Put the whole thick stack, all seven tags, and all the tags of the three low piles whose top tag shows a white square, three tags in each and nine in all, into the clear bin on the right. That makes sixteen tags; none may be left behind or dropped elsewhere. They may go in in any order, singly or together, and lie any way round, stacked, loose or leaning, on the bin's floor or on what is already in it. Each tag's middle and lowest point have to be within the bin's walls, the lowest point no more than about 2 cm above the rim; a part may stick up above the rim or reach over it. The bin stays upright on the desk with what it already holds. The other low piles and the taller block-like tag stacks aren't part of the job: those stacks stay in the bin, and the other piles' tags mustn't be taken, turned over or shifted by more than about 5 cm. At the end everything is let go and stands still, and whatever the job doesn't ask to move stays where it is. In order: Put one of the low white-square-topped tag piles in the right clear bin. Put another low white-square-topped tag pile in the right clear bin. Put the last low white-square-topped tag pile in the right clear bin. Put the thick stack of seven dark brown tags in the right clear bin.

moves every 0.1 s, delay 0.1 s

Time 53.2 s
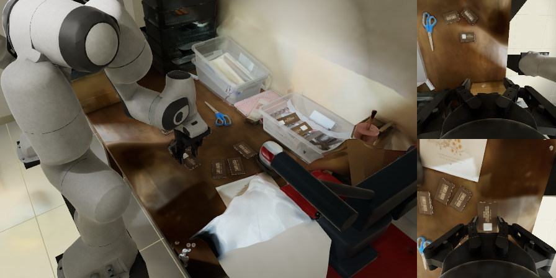C541 R483698455504600501423504436046e437555386 L413649545497600497418496443085e317561481

R546466517502483499490
R551474519501484499490
R551482520500485499490
R536491515499488500490
R535495517499488500490
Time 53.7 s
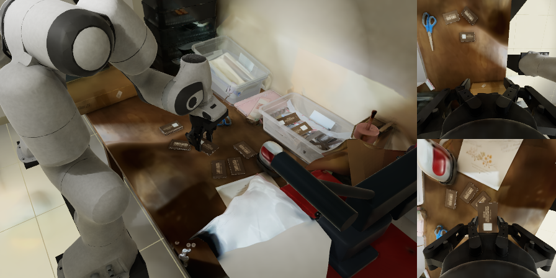C541 R498687460508600505436509424046e436555383 L413649545497600497418496443085e317561481

R537496518499487499490
R544494521499486498490
R536494517499489499490
R539494518499488499490
R541494519499487499490
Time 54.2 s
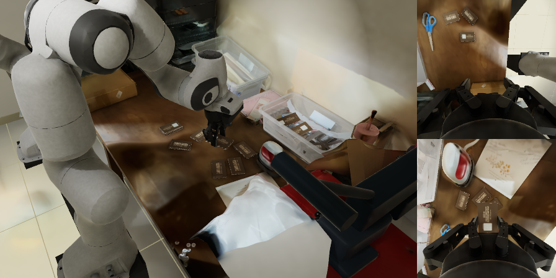C541 R510686466509599506446510417046e443556389 L413649545497600497418496443085e317561481

R546493521499486498490
R536493517499489499490
R538494517499488499490
R540494518499487499490
R545492521499486498490
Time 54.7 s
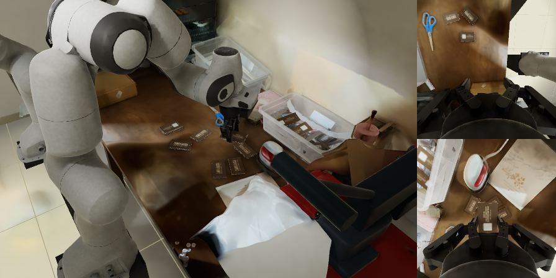C541 R523685471512599508457512410046e450559394 L413649545497600497418496443085e317561481

R536493517499489499490
R538493518499488499490
R540493519499487499490
R545492522499486498490
R536492518499489499490
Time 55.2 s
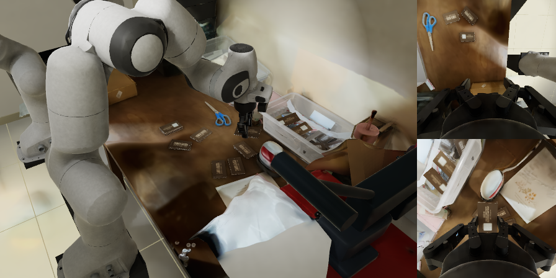C541 R536684476514599509470513406046e457563399 L413649545497600497418496443085e317561481

R538493519499489498490
R540493520499487498490
R545491523499486498490
R536492519499489499490
R538492520499488499490
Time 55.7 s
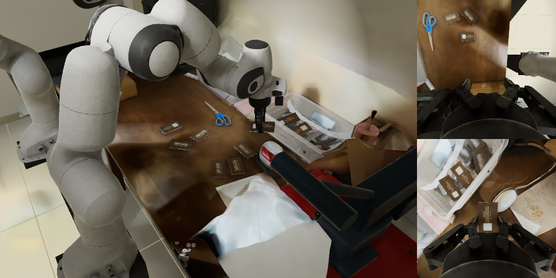C541 R550683482516598510482513402046e464567403 L413649545497600497418496443085e317561481

R540492521499487498490
R545491524500486498490
R536492520500489499490
R537492522500488499490
R539492523500487499490
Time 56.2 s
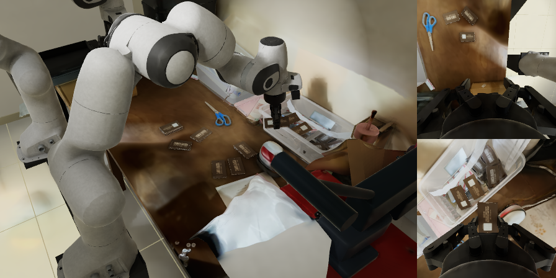C541 R563682486519598511495513401046e471573407 L413649545497600497418496443085e317561481

R544490526500486498490
R535491522500489499490
R537493523500488499490
R539495524500487499490
R545495527500485498490
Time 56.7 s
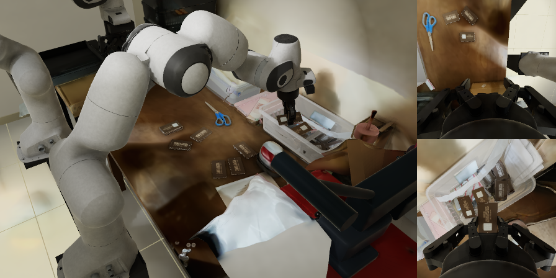C541 R576681491521597512507511401046e479581411 L413649545497600497418496443085e317561481

R536494522500489499490
R534506521500489499490
R531517520500488498490
R529523520501487498490
R523518517501490499490
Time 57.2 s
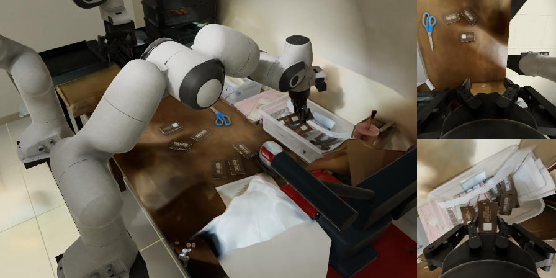C541 R587685496523597513520508402046e486592415 L413649545497600497418496443085e317561481

R518517515502493500490
R513513513503495500490
R509510511503496500490
R507508510503496500490
R506505510503497500490
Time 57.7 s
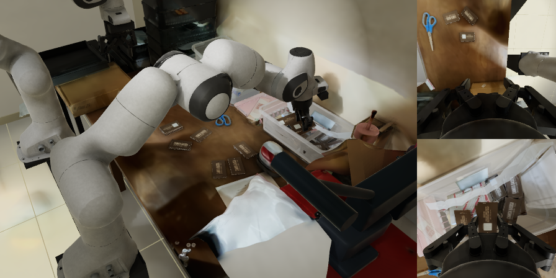C541 R591696498522597513525507403046e490601417 L413649545497600497418496443085e317561481

R506503509503497500490
R506501509503497499490
R506500509503497499490
R506500509503497500490
R505500509503498500490
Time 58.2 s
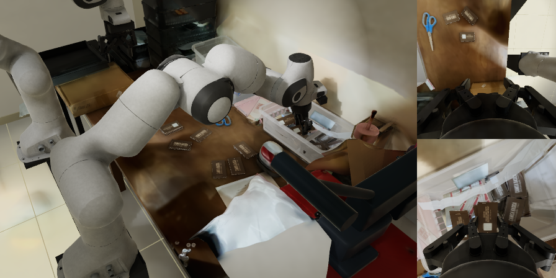C541 R592700498522597513526507404046e491603418 L413649545497600497418496443085e317561481

R505497509503498500490
R505494509503498500490
R505493508503498500490
R504493508503498500490
R504494508503498500490
R504494508503498500490
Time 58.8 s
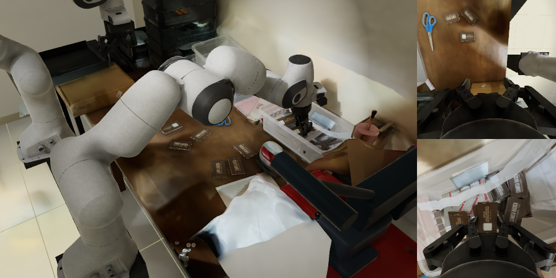C541 R592702499522597513526507404046e491604418 L413649545497600497418496443085e317561481

R504494507503498500490
R503495505502498500490
R502496502
R500498501
hold
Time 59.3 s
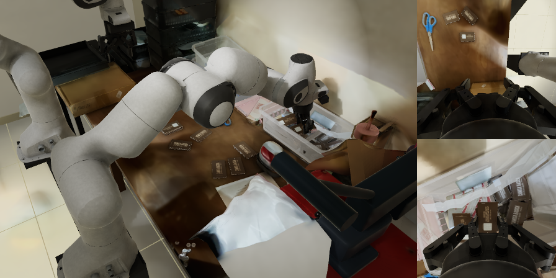C541 R593700500523596515528509404046e492605418 L413649545497600497418496443085e317561481

R498501500
R498501500
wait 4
R499499500500500500530
R499499500500500500530
R499499500500500500530
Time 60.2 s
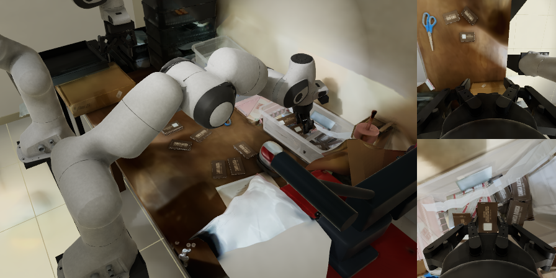C541 R593700501522596516528509404049e492606418 L413649545497600497418496443085e317561481

R499499500500500500523
R499500500500500500515
R499499500500500500506
hold
hold
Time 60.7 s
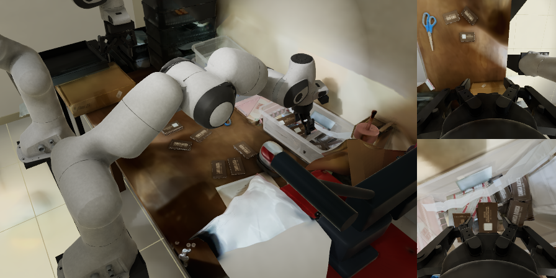C541 R593700501522596516528509404076e492605418 L413649545497600497418496443085e317561481

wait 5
R498488498
R496476497
R483458497499499501500
R469444496498498502500
R453452497496497503500
R443465498496497504500
R438480497495497505500
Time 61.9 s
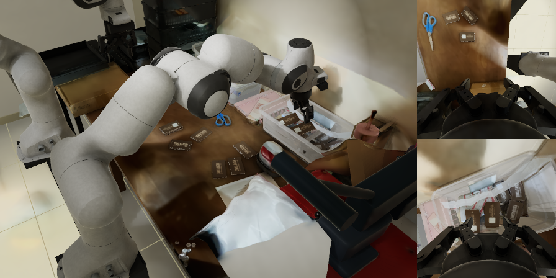C541 R588686503523596517530509405076e488597416 L413649545497600497418496443085e317561481

R450493494496499504500
R452501494496500504500
R452504495497500503500
R448505497497500503500
R457503498
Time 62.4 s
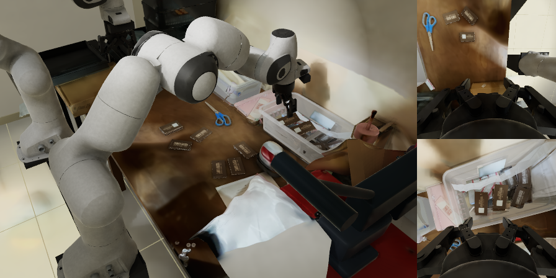C541 R571683505518597514535507406076e481586415 L413649545497600497418496443085e317561481

R456501499498500501500
R455501500498499500500
R451501500497499500500
R460501499
R459501500497500500500
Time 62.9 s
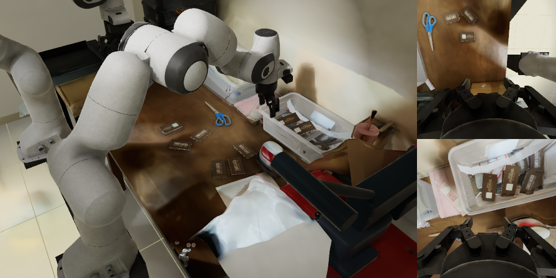C541 R555684507514598512537506407076e475581415 L413649545497600497418496443085e317561481

R458501500497499499500
R454501500497499499500
R463500499
R461500499498499499500
R460500500497499499500
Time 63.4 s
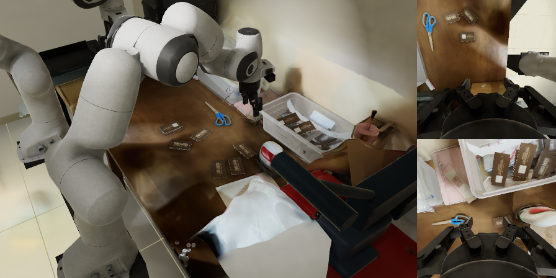C541 R540686510511599511540505409076e470577415 L413649545497600497418496443085e317561481

R456501500497499499500
R464501500497499498500
R462501500497499498500
R461500501498499498500
R456501501498499498500
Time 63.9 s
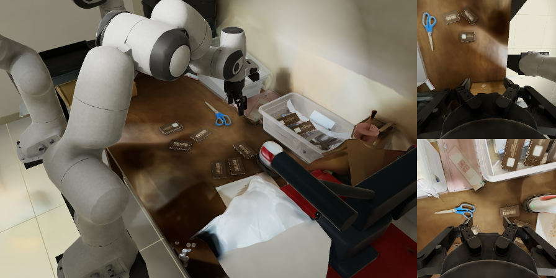C541 R525687512508599509543504410076e465574415 L413649545497600497418496443085e317561481

R465500500498499498500
R463500500498499498500
R462500501498498498500
R458501502497498498500
R466500501498499498500
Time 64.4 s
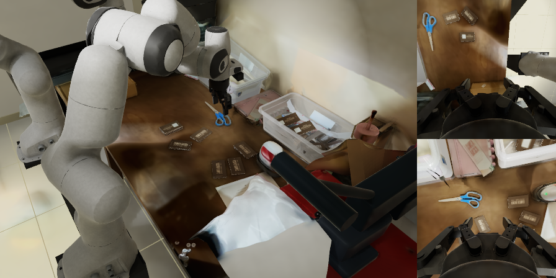C541 R510688515506600507546504411076e461572415 L413649545497600497418496443085e317561481

R464500501498499498500
R462500501497499498500
R458500502497499498500
R466500501497499498500
R464500500497499498500
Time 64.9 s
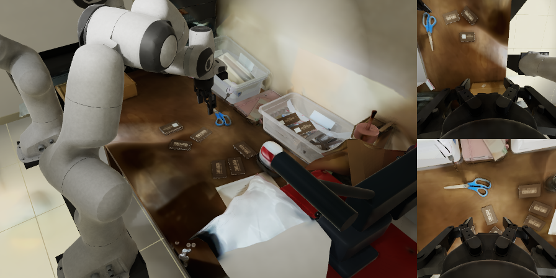C541 R495690518504600506549503413076e457571416 L413649545497600497418496443085e317561481

R463500500497498498500
R459500500497498499500
R467499499497499498500
R465500499497499498500
R464502500496499498500
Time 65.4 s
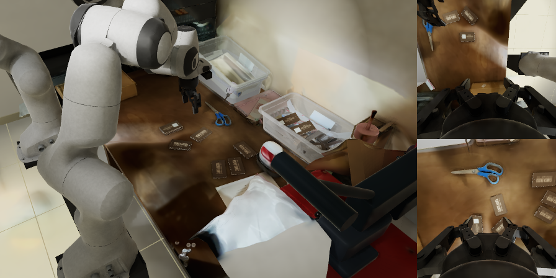C541 R480691520502600505552503415076e453570417 L413649545497600497418496443085e317561481

R459504501496498499500
R467503500497499498500
R470512501497499498500
R473522501497499499500
R473529502497499499500
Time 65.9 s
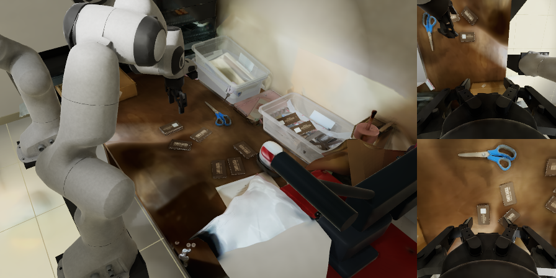C541 R466693522500600502555502416076e450571419 L413649545497600497418496443085e317561481

R479528503
R486530505499499498500
R494529506
R498527506
R500525505500500498500
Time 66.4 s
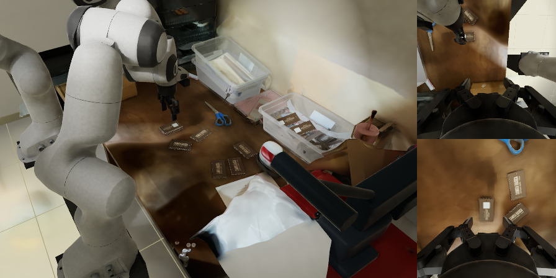C541 R459702521498600499557500418076e450574423 L413649545497600497418496443085e317561481

R501521506
R501517506
R502515507
R503513508
R503513508
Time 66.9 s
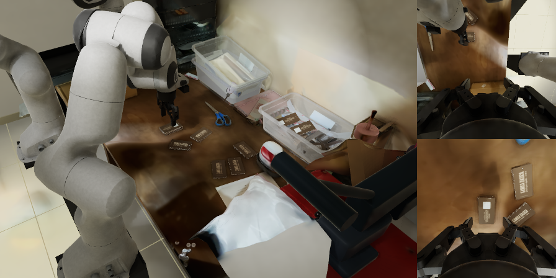C541 R458708521497600499557500418076e452576426 L413649545497600497418496443085e317561481

R503514508
R503512508
R503509508
R503506509
R504504509
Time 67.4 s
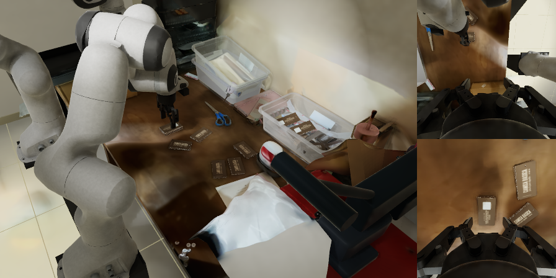C541 R457711521498600499557500418076e452578427 L413649545497600497418496443085e317561481

R503503508
R502503506
R501502503
hold
hold
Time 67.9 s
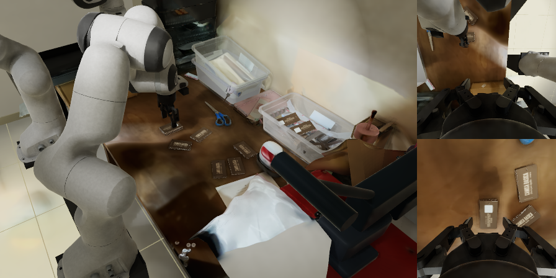C541 R458712523500600499557499418076e452579429 L413649545497600497418496443085e317561481

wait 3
R500506498
R500511498500501501500
R500515497
R499513497
R499512498
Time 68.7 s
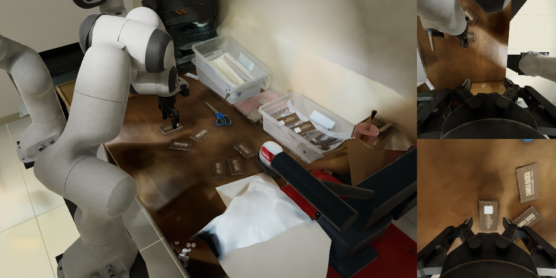C541 R458714523500600499556500417076e453580430 L413649545497600497418496443085e317561481

R499510498
R499510499
R500510499
R500511500
R500509500
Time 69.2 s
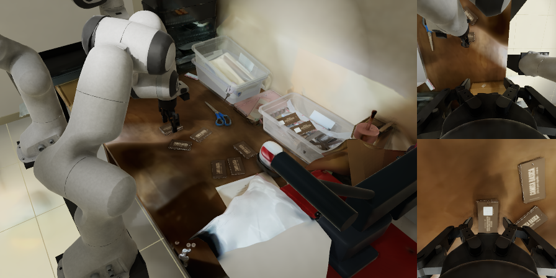C541 R458718522499600499556500417076e454582431 L413649545497600497418496443085e317561481

R500507500
R500504501
hold
hold
hold
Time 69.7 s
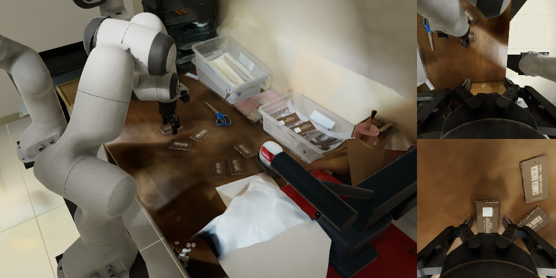C541 R458720522499600499556500417076e454583432 L413649545497600497418496443085e317561481

hold
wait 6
R499499500500500500460
R499499500500500500460
R499499500500500500460
R500499499500500500460
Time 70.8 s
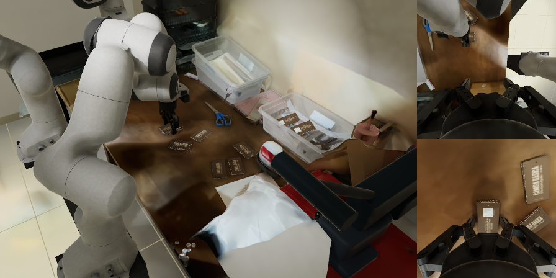C541 R458720522500600500556500417060e454583432 L413649545497600497418496443085e317561481

R500501498500500500460
R499503497499500500460
R499503497499500500460
R499503497499500500460
R499503497
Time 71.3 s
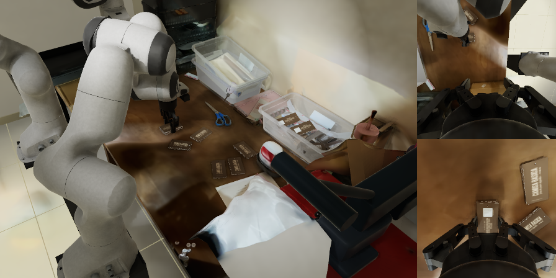C541 R459719523500600500556500417047e453582431 L413649545497600497418496443085e317561481

R499503497
R499503497
R499503497
R499493497
R499483497
R501459497500500499490
R502435497501500498490
R513417496501500497490
R511429493
R519429489501500499490
R526446486
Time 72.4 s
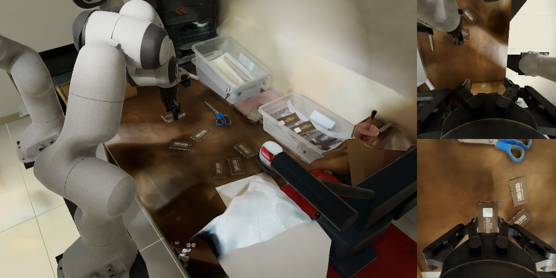C541 R463702525505600502555499417047e451576426 L413649545497600497418496443085e317561481

R533457485500499501490
R538464484500499501490
R528474486
R529479488500499502490
R531482490500498502490
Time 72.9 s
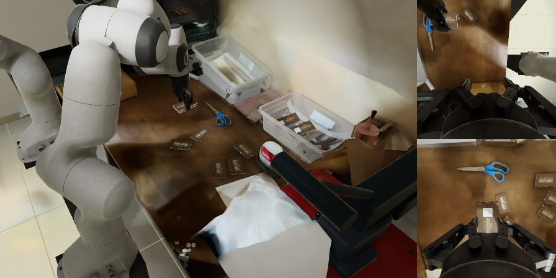C541 R476690523508600504554499416047e452571419 L413649545497600497418496443085e317561481

R538483492501498501490
R532484493
R536484495
R537485496501498501490
R542486497502498501490
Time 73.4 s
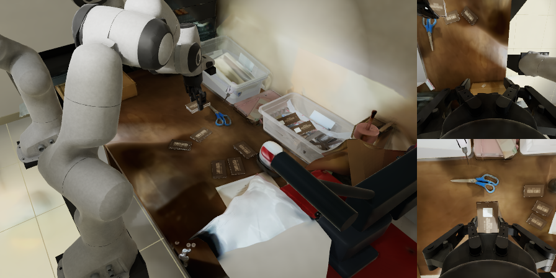C541 R490688521510599505555498416047e455571417 L413649545497600497418496443085e317561481

R534488498
R536490499502499501490
R538491501
R543491502502498501490
R536492503502498501490
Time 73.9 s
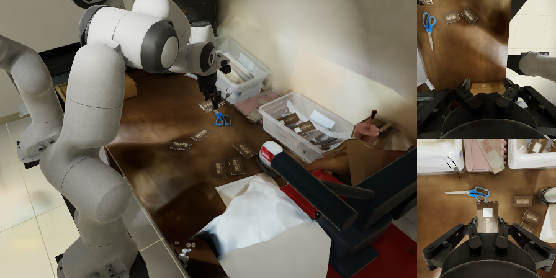C541 R505686519512599506554498416047e458571416 L413649545497600497418496443085e317561481

R538492502
R540492503502498501490
R544491503502498500490
R537491502502498501490
R539491502502498500490
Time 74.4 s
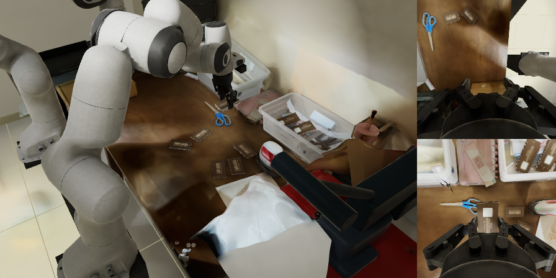C541 R520685519514599508554499416047e463574417 L413649545497600497418496443085e317561481

R541491502502497500490
R546490502502497500490
R538491502502498501490
R540491502502498501490
R542491502502498501490
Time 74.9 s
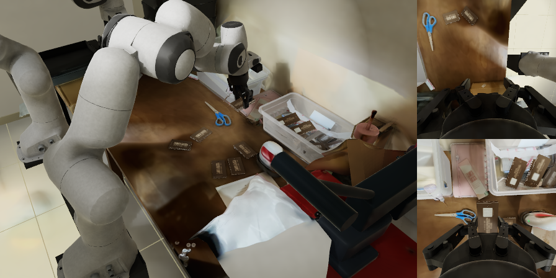C541 R535683518517598510554499416047e468577417 L413649545497600497418496443085e317561481

R546491502502498500490
R538491502
R539491501
R541491502501498501490
R546490502502498501490
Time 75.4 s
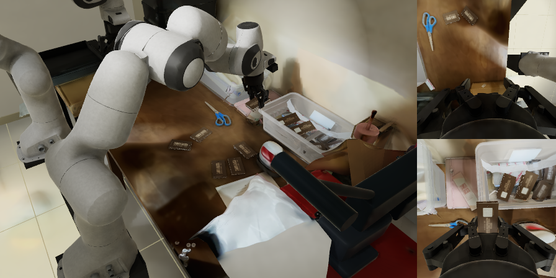C541 R549683517520597511554499416047e473582418 L413649545497600497418496443085e317561481

R539490502502498501490
R541492502502498501490
R543493502502498501490
R547493502502498501490
R539493502502498502490
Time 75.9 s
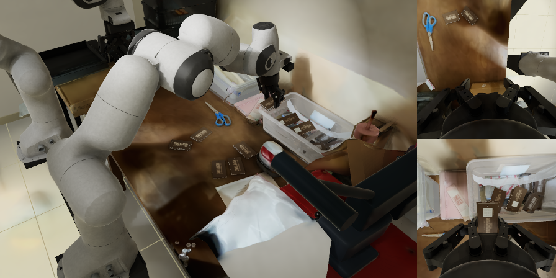C541 R564682516522597512554498416047e479588419 L413649545497600497418496443085e317561481

R537504503502498502490
R534514503503498501490
R534522504503498501490
R527518504503498501490
R521518505504498501490
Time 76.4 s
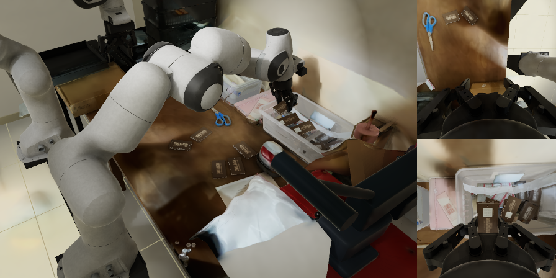C541 R577687515524596512554498416047e485597421 L413649545497600497418496443085e317561481

R514516506504498501490
R510513506503497501490
R508511505503498501490
R508507504503498501490
R507504504503498501490
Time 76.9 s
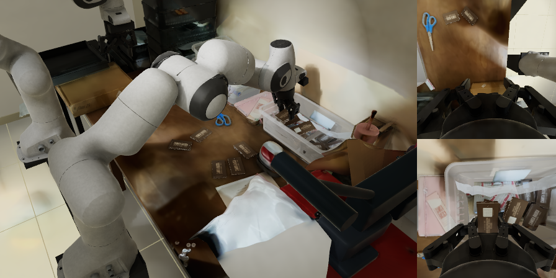C541 R579696516523596513554498416047e488604423 L413649545497600497418496443085e317561481

R507502503503498501490
R507500503503498500490
R507500503503498500490
R507500502502498500490
R507499502
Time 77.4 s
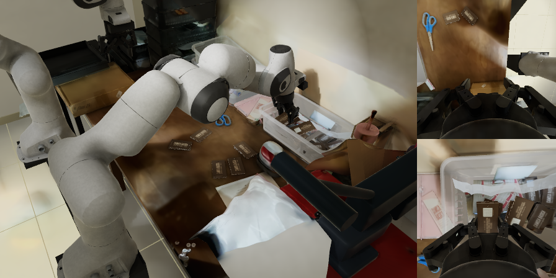C541 R580701516523596514554499416047e488607423 L413649545497600497418496443085e317561481

R507496502
R507493503
R507494502
R507494502
R506494502
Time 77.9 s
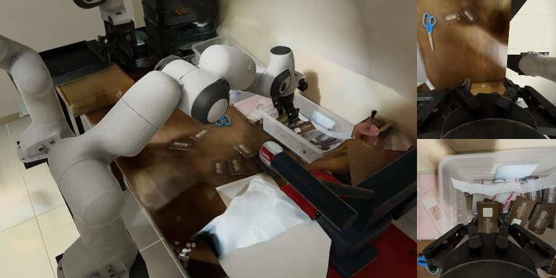C541 R580702516523596514555499416047e489607424 L413649545497600497418496443085e317561481

R505494502
R503495501
R501497501
hold
hold
